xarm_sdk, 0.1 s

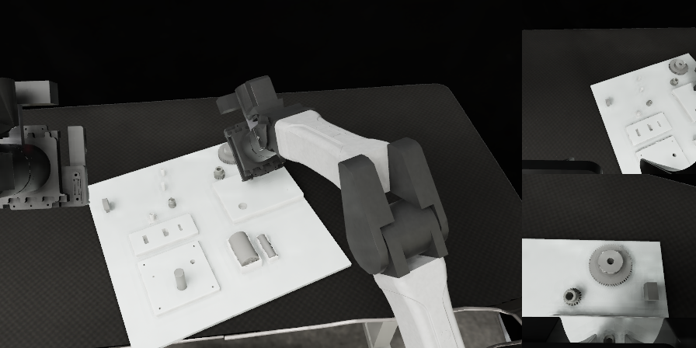R 536 -25 34, 59 24 -77, 39 -92 1, 31. L 341 255 213, 74 0 -68, -1 -100 0, 74. Camera -114 1 711, 69 -4 -72, -6 -100 0
right.set_servo_cartesian([536.2, -24.8, 33.7, 179.4, -39.5, 23.3])
right.set_gripper_position(360)
left.set_servo_cartesian([340.8, 254.6, 213.2, -179.7, -47.4, -0.5])
left.set_gripper_position(850)

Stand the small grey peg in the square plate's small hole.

right.set_servo_cartesian([536.3, -23.9, 35.6, 179.8, -39.7, 23.6])
right.set_gripper_position(366)
left.set_servo_cartesian([340.8, 254.6, 213.0, -179.7, -47.4, -0.5])
